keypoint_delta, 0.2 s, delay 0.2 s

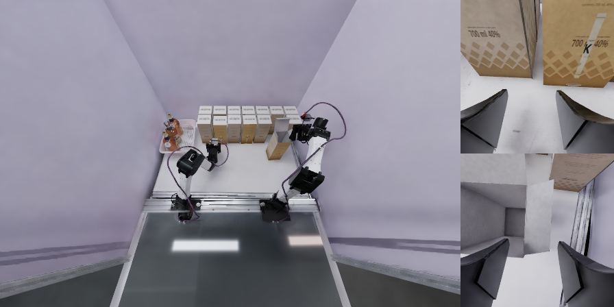R 445 674 553, -10 67 74, 99 3 11, 62. L -130 891 632, -9 11 99, 100 4 9, 61. Camera 956, 1 85 53, 100 -1 0

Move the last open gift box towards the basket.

R492498520517499505498496500 L463466499471482509466487486
